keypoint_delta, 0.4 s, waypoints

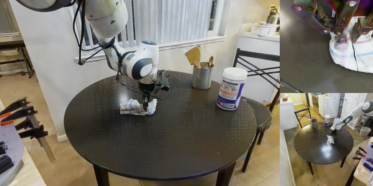R 14 463 721, -6 99 15, 5 -15 99, 21. Camera 506, -2 47 88, 100 3 0

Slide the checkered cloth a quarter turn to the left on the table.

R507505522502497519499504478
